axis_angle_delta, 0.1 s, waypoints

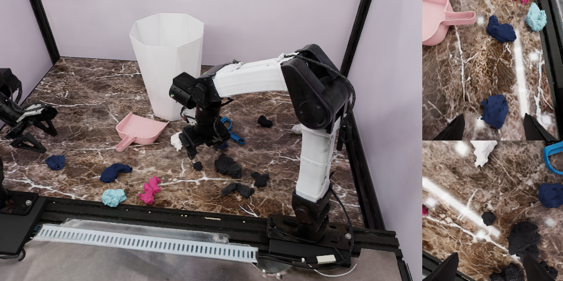R 182 -118 87, 14 11 -98, 62 -79 0, 74. L 164 316 90, -1 -61 -79, -100 1 1, 64. Camera -486 -221 767, 72 9 -69, 12 -99 0

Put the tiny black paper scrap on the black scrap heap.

right position: -0.4 0.7 -0.6; rotation: -0.73 0.27 0.63 0.7; gripper: 7.4
left position: 0.0 0.0 0.0; rotation: 0.17 0.85 -0.50 0.8; gripper: 6.4
